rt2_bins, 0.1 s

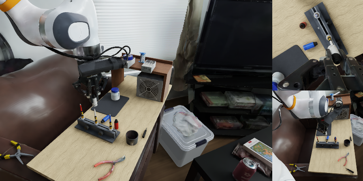R 459 -70 395, 0 -2 -100, -84 54 -1, 20. Camera 45 -392 744, 81 29 -52, 36 -93 4

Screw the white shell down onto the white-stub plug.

0 127 127 126 128 128 132 254
